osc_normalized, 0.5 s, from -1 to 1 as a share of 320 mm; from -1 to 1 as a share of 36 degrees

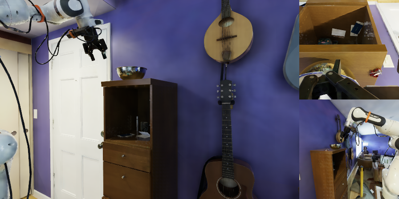R 478 32 712, 47 3 -88, -7 100 0, 86. Camera -151 -720 494, 84 55 -1, 55 -84 0

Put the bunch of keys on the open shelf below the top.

[0.232, 0.151, -0.078, -0.177, -0.079, 0.315, -0.57]
